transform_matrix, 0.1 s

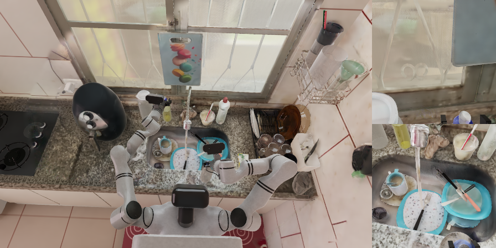R 291 -117 221, 45 10 -89, 21 -98 0, 30. L 705 157 216, 87 -12 -47, -14 -99 1, 55. Camera -151 10 1281, 54 0 -84, 4 -100 2
right matrix: 0.870 0.205 0.448 0.291 0.181 -0.979 0.096 -0.117 0.458 -0.002 -0.889 0.221; gripper: 0.030
left matrix: 0.466 -0.136 0.875 0.705 -0.058 -0.991 -0.123 0.157 0.883 0.006 -0.469 0.216; gripper: 0.055

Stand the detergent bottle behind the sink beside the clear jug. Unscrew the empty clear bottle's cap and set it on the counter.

right matrix: 0.870 0.204 0.448 0.291 0.181 -0.979 0.095 -0.117 0.458 -0.001 -0.889 0.221; gripper: 0.015
left matrix: 0.465 -0.135 0.875 0.705 -0.057 -0.991 -0.122 0.157 0.884 0.007 -0.468 0.217; gripper: 0.056
